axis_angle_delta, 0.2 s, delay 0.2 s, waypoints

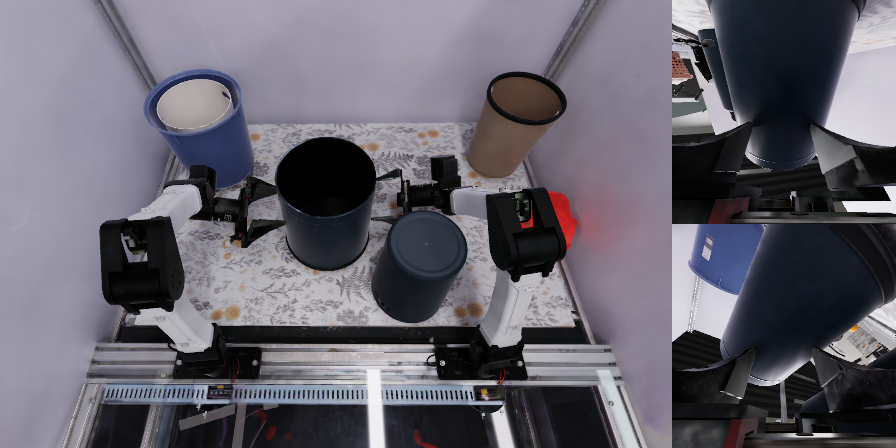R 365 -69 148, 4 98 -18, -79 -8 -60, 91. L 329 169 169, 13 -90 -42, 99 15 -1, 91. Camera -123 13 858, 51 2 -86, 1 -100 -2

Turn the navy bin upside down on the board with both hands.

right position: -1.8 1.9 3.9; rotation: 0.38 -0.73 0.57 9.6; gripper: 9.1
left position: -0.7 -1.7 4.0; rotation: -0.62 -0.67 -0.40 11.7; gripper: 9.1
